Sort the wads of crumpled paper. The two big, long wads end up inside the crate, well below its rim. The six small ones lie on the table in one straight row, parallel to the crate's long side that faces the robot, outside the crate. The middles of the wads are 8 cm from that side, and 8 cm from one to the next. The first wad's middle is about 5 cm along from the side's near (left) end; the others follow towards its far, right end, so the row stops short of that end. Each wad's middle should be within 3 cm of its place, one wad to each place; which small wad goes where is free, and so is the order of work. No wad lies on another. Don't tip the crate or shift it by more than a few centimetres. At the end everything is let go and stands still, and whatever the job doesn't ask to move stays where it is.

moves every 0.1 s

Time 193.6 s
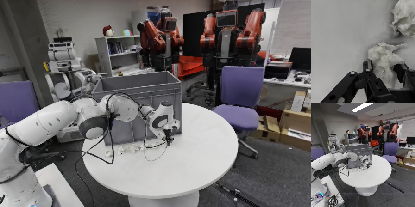C523 R507684488497598518445483582040e423577405

R500487497499500500517
R500475495499500500511
R501454491
R500436486
R491427479498495501500
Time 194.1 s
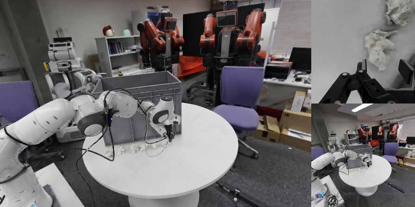C523 R509676489499598520445483582057e422573405

R483425475497490501500
R471437474496484499500
R464449474495479498500
R458463475495476498500
R457471475494474497500
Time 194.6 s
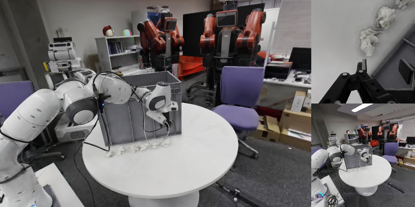C523 R504651486498598519428485568057e418554397

R456475474494473497500
R457475473493473496500
R455474472493473495500
R452473471493473495500
R450473471494474495500
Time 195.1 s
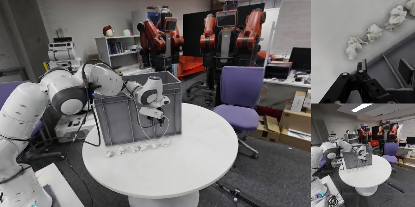C523 R490642483496599516409489540057e412541392

R452475471494477495500
R458479472494481495500
R464483474495485495500
R470487476496488496500
R475490479497490496500
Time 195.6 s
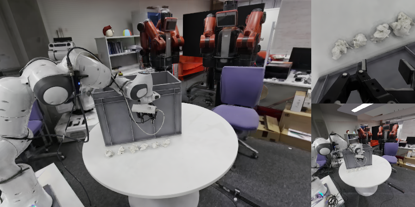C523 R478635479496599512402493521057e404531388

R479491482498492497500
R482492485498494497500
R485493487499495497500
R487493488499495497500
R488493489499496497500
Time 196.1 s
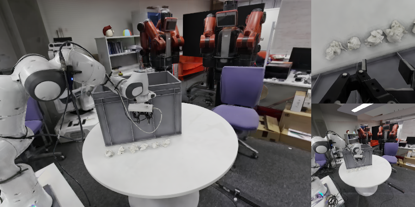C523 R472633476496599510401495512057e400527386

R489493489499496497500
R490494490500497497500
R493495491500498498500
R495497491
R497497492e488491500
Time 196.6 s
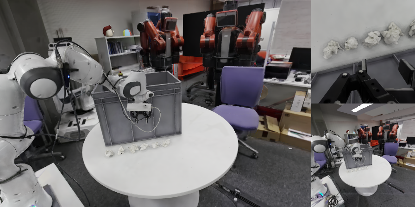C523 R469632476496599509400495509057e398525385

R497498493e489492500
R498498493
R499498493499500497500
R499498494
R499498495
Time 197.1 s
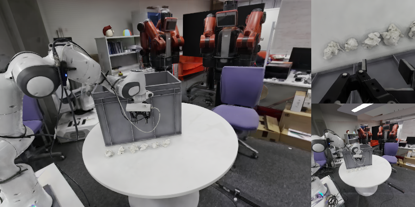C523 R469632474497600509400496509057e396524385

R499499498
R500500500
hold
R501501502
R501501501
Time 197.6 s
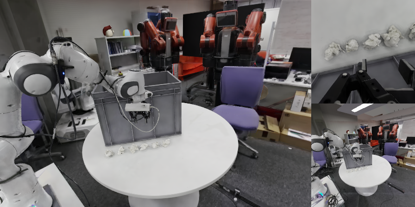C523 R468631473498600508400498509057e394523385

hold
R501501502
R501501502
R501501502
R501501502
R501501502
R501501502
R501501502
R501501502
R501500502
R501499502
R501499502
hold
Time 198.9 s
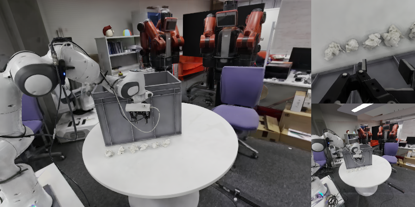C523 R469632474498600509400497509057e395523385

hold
hold
hold
hold
hold
